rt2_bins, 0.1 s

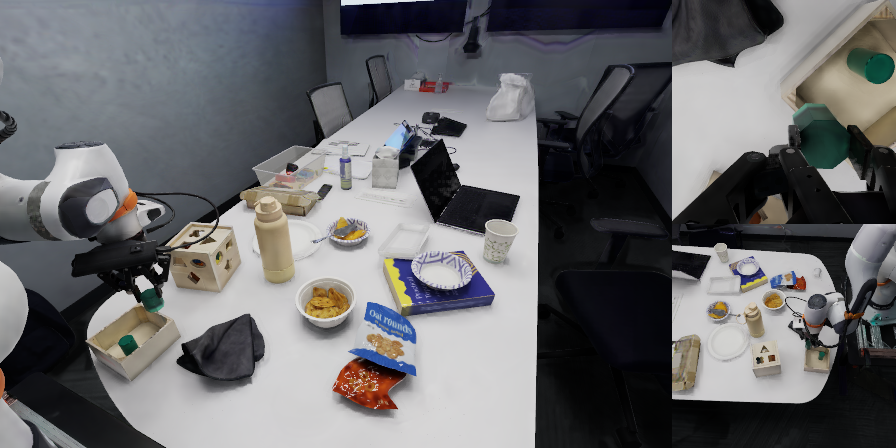R 337 209 144, 0 1 -100, -66 75 1, 38. Camera 27 -412 649, 76 37 -53, 41 -91 -4

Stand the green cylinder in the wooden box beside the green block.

0 121 135 126 128 128 131 255
